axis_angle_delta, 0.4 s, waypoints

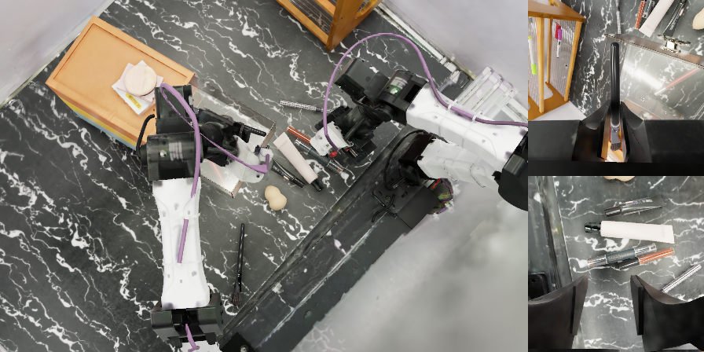R 153 -202 88, 9 64 -76, 100 -8 6, 56. L 305 -54 254, -15 -63 -76, -39 74 -54, 10. Camera 46 119 1264, 14 -15 -98, -71 -70 0

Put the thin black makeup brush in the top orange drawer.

right position: 0.0 0.0 0.0; rotation: 0.73 -0.39 0.57 0.1; gripper: 5.6
left position: 1.7 -0.9 -3.9; rotation: -0.61 0.77 -0.20 6.8; gripper: 0.0
